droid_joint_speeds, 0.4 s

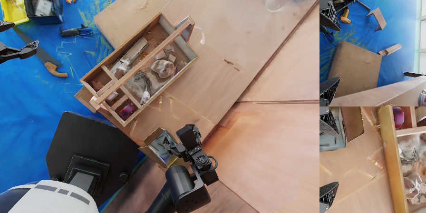R joints 15 -8 -14 -129 64 36 96, 319 -317 129, 29 23 -93, 76 -64 8, 92. L joints 8 8 19 -116 -13 48 -42, 480 340 135, 78 -21 -59, -26 -97 0, 92. Camera 349 -82 859, 6 -18 -98, 34 -92 19

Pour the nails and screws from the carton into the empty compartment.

[0.04, 0.03, -0.03, 0.02, 0.17, -0.33, 0.23, 0.00, 0.00, 0.00, 0.00, 0.00, 0.00, 0.00, 0.00, 0.00]
